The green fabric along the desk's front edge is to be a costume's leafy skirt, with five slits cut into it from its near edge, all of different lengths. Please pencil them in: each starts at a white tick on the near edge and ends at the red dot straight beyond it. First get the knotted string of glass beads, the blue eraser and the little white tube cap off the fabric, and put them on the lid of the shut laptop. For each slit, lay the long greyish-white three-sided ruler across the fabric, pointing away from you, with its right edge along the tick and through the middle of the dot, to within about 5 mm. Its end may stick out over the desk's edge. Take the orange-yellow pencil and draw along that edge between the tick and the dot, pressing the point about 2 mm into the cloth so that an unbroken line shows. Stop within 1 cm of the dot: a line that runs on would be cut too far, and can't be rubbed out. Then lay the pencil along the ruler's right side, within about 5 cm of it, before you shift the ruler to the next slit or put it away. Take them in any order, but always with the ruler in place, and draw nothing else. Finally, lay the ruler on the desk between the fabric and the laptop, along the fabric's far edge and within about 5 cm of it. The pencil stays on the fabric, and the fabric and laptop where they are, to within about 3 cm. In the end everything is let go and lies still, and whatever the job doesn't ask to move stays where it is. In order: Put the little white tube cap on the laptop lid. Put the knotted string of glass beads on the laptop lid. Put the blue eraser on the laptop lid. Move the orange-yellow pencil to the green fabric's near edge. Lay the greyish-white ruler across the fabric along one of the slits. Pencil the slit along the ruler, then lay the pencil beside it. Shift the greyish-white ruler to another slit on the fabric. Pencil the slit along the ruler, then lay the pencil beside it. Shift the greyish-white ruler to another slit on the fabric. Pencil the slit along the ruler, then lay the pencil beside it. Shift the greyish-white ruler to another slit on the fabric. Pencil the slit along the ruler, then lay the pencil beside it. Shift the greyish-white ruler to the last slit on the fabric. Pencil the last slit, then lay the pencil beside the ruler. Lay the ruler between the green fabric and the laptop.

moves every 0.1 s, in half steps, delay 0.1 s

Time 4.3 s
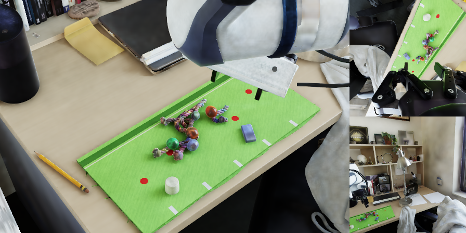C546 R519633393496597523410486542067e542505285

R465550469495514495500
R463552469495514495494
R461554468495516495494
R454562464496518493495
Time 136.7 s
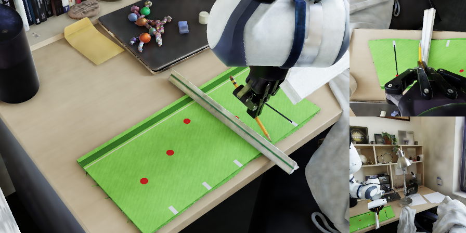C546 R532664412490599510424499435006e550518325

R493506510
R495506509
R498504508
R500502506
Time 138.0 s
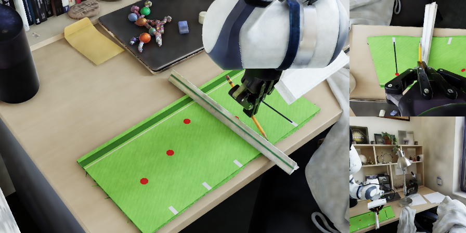C546 R530665413491599511424500435006e549519327

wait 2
R498504501
R496506505
R493508509
R490508512
R488508513
R488508513
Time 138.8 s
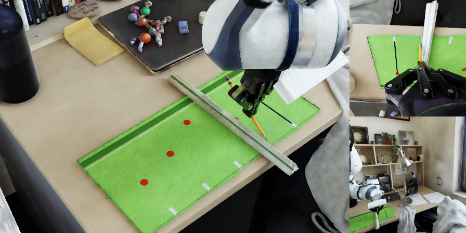C546 R530666414491599511424500435006e549520327

R486506513
R486506513
R484506512
R484506512
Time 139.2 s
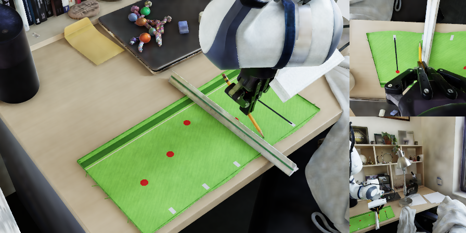C546 R528666416491599512424501435006e548521329

R487506511
R487506511
R487506511
R485506510
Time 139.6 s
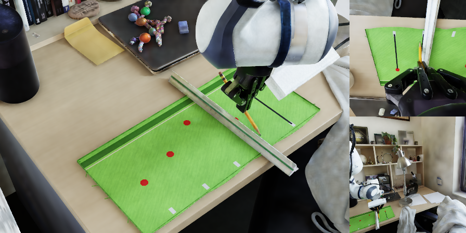C546 R527666418491599512424501435006e548522330

R482506512
R482506512
R488496507
R493488502
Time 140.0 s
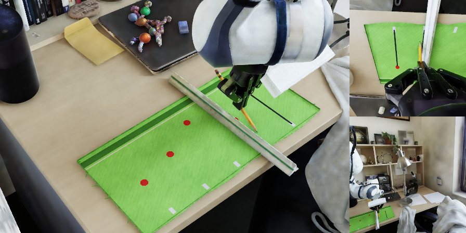C546 R526666420491599513424502435006e547522331

R499478498
R502470494
R500472492
R501474488
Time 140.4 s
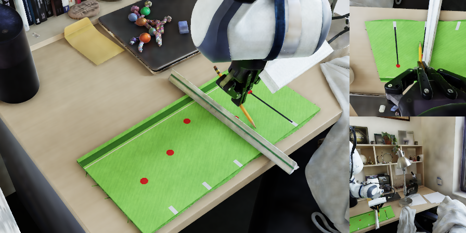C546 R525665421491599513424502435006e547522331

R502478486
R500480485
R500482485
R500482485
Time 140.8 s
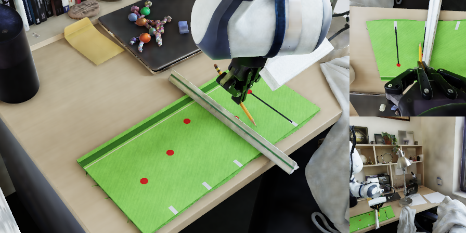C546 R525664421491599513424501435006e547522330

R501484488
R498488491
R498494491
R498500493
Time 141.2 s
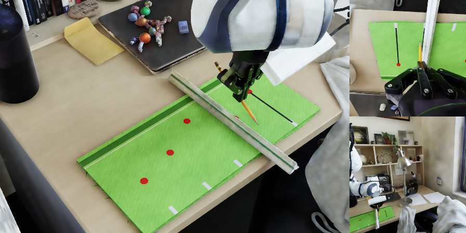C546 R526662421492599511424501435006e547521329

R498502493
R499504496
hold
hold
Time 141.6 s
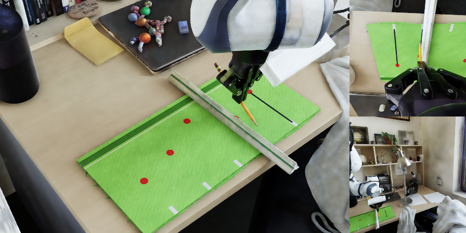C546 R525662420491599510424500435006e547520328

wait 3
R493504510
R486508519
R481512524
R482514526
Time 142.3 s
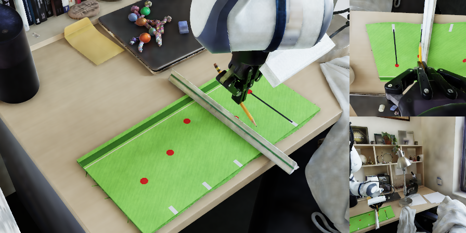C546 R525662419491599510424500435006e547521328

R482518528
R481520530
R481522530
R481522532
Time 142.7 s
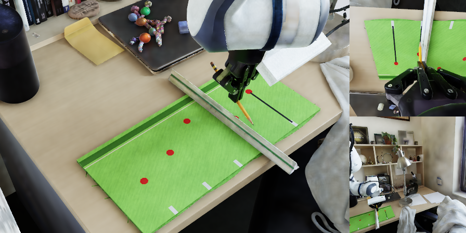C546 R523662421490599511425500434006e547521329

R481524532
R484522529
R489520526
R492518523
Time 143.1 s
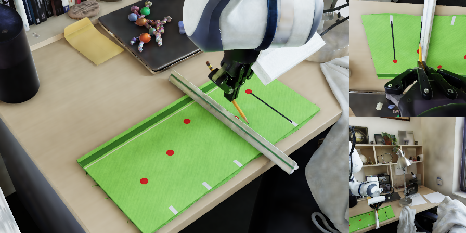C546 R522663422490599511425500434006e546522331

R494516521
R494516521
R495516519
R497516518
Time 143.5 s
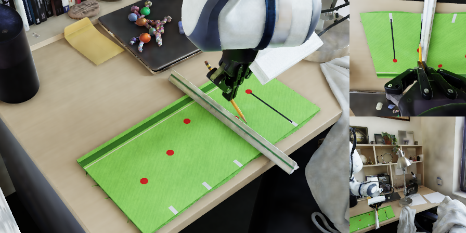C546 R521664423490599511424499434006e546523332

R501512513
R502508507
R503502503
hold
